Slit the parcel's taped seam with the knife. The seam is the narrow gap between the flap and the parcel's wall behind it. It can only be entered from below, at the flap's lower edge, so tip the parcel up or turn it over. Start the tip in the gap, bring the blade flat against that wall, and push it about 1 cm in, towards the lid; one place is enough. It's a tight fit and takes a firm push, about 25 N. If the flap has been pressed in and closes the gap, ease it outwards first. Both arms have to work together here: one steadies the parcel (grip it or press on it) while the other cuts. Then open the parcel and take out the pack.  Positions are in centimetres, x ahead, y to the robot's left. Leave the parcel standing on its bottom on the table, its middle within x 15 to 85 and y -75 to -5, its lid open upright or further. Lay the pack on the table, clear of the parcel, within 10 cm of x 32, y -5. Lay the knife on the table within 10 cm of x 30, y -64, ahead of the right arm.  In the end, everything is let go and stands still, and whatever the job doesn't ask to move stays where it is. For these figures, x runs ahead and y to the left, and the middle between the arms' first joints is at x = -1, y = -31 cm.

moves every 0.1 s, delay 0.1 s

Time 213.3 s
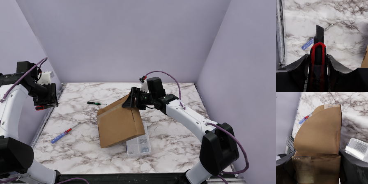C546 R486648370424549542564567539059 L392642365498586551599495513032

R478428486517488517490 L478493507512495505490
R477427487519488516490 L473490509515494506490
R479430487517488516490 L478492509513496506490
R479429486516488517490 L481493508511496505490
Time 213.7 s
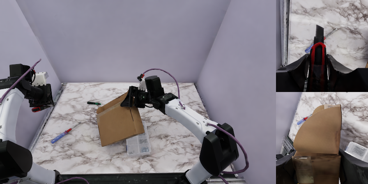C546 R484644370424548544565560547059 L385643365493582556598495519032

R480430486515488518490 L483491510511497505490
R477429486519487515490 L472492507515494507490
R477429485518487516490 L473493504513494507490
R477430485516488517490 L477491504512495507490
